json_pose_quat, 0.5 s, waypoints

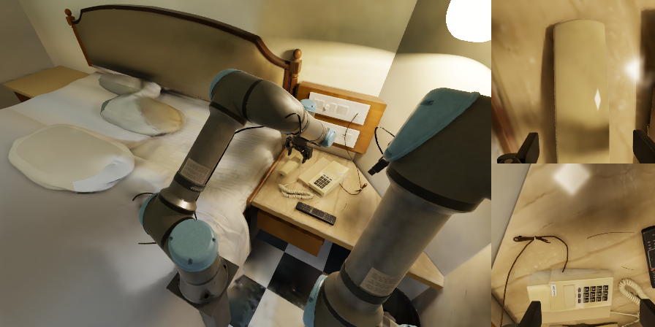R 613 -136 411, 11 29 -95, -94 34 0, 87. L 734 197 226, 1 0 -100, -28 -96 0, 85. Camera -206 -9 1044, 65 35 -68, 47 -88 0
{"right": {"position": [0.613, -0.136, 0.411], "rotation": [0.130, -0.567, 0.808, 0.091], "gripper": 0.087}, "left": {"position": [0.734, 0.197, 0.226], "rotation": [0.000, 0.990, -0.142, 0.006], "gripper": 0.085}}

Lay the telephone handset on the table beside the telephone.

{"right": {"position": [0.613, -0.135, 0.410], "rotation": [0.132, -0.566, 0.808, 0.097], "gripper": 0.088}, "left": {"position": [0.735, 0.197, 0.244], "rotation": [0.002, 0.989, -0.145, 0.014], "gripper": 0.088}}
